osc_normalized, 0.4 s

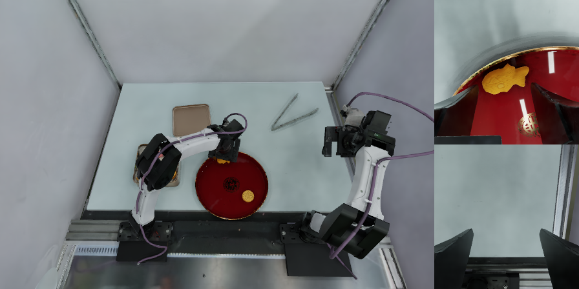R 254 -399 201, 56 0 -83, 1 -100 0, 85. L 308 7 33, 34 -7 -94, -20 -98 0, 68. Camera -169 6 959, 51 3 -86, 2 -100 -2

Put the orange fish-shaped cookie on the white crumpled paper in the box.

[0.000, 0.000, 0.000, 0.000, 0.000, 0.000, -1.00, 0.001, 0.002, -0.001, 0.000, 0.000, 0.000, -0.61]
